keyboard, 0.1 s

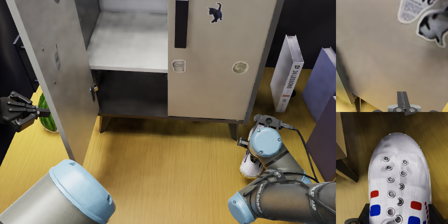R 309 963 663, 21 83 51, 93 -1 -37, 72. L -328 691 593, 79 50 35, 40 0 -91, 0. Camera 1039, 0 76 65, 100 0 0

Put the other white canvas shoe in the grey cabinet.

R> a7 r11 s17 k3 j1 x38
